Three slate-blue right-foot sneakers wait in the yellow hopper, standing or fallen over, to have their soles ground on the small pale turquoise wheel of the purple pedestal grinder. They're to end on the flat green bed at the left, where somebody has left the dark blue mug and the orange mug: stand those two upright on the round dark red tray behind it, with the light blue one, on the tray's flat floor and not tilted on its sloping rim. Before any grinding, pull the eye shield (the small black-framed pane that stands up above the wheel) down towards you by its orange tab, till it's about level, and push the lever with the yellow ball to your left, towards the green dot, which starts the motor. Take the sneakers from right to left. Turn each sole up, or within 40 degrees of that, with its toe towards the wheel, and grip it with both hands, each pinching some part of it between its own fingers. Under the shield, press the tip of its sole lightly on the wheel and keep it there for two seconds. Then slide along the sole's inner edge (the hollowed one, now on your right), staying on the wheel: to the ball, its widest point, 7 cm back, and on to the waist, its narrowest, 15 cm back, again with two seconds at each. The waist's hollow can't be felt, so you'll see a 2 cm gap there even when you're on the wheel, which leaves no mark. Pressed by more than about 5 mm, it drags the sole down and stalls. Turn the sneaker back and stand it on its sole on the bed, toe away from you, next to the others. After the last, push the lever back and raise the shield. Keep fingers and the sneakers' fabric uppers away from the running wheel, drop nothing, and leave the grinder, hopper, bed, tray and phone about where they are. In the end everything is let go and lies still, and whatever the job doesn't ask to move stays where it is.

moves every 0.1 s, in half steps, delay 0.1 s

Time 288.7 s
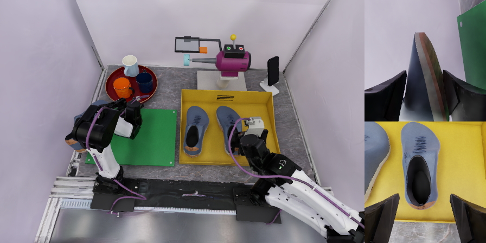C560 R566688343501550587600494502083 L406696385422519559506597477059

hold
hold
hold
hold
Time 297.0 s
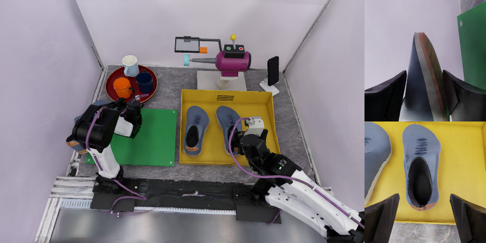C560 R566688343500549587600495503083 L406696385420519557509598480059

R496558505496494498500 L497522506503476494490
R493548509 L494528497499478494490
R493540511 L492530491496482493490
R494546510 L492528495497482495490
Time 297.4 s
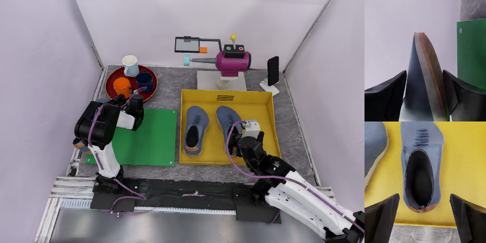C560 R566695344499551586600494505083 L406698386415520549516598487059

R499540505 L494530497496488493490
R498528504 L492532495494490494490
R498520501 L492532495494494494490
R500522500 L495528499494496494490
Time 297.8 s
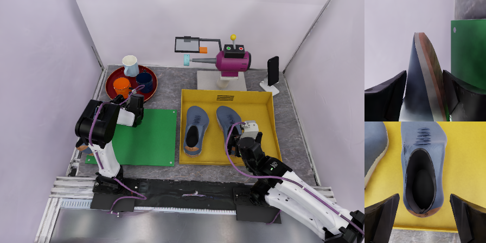C560 R565698345498550587600495505083 L405701386414524545521597489059

R502524499 L498528504494498494490
R501524497 L501530506493500492490
R502522496 L501532509493500492490
R502514499 L502526508494502494490
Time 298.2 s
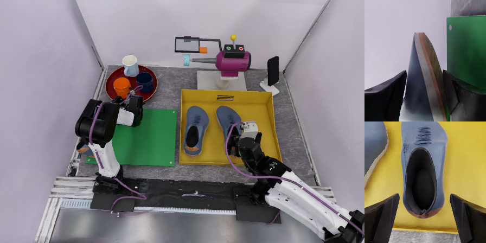C560 R565700345498550586600495505083 L404703385414526544524597489059

R500506500 L502520508494502497490
L502518508495500496490
L502518508495500496490
L502518508
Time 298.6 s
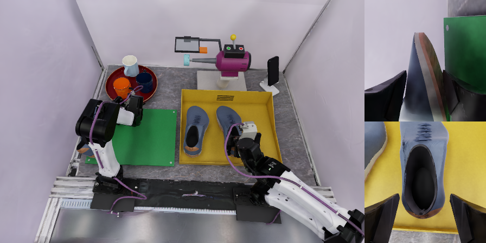C560 R565701345498551586600494506083 L404704385414527544525596488059

L502516508
L502514508
L503510505
L502506503
